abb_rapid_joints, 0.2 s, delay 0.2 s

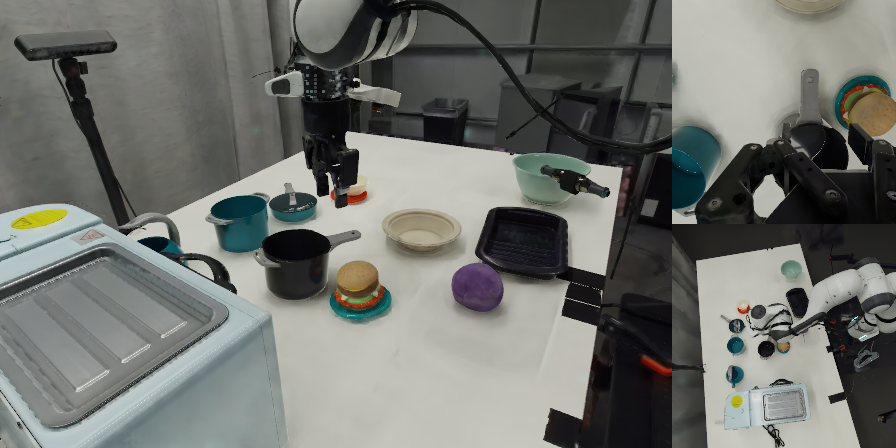R joints -8 25 4 -101 -1 126 -67, 648 -48 150, -2 0 -100, -89 45 2, 59. Camera 275 499 441, 49 -74 -46, -84 -54 -4
MoveAbsJ [-8.0,25.1,4.1,-101.3,-1.4,125.5,-66.5], vmax, fine, tool0;
g_MoveTo 58.7;

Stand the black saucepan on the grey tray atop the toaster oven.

MoveAbsJ [-9.0,29.0,3.7,-106.5,-1.9,135.7,-67.5], vmax, fine, tool0;
g_MoveTo 58.4;
